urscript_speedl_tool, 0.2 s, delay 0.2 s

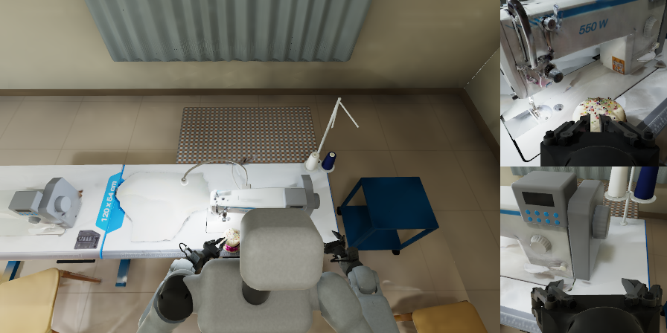R 356 1237 411, -23 62 75, 96 1 29, 89. L -96 1329 413, 55 52 66, 75 3 -66, 15. Camera 1414, 2 85 53, 100 -2 0

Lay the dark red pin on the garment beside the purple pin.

speedl(in_tool([0.000, 0.000, 0.000, 0.00, 0.00, 0.00]), a=5) # right
rq_move(0) # right
speedl(in_tool([-0.002, 0.001, 0.012, 0.02, 0.02, -0.07]), a=5) # left
rq_move(213) # left
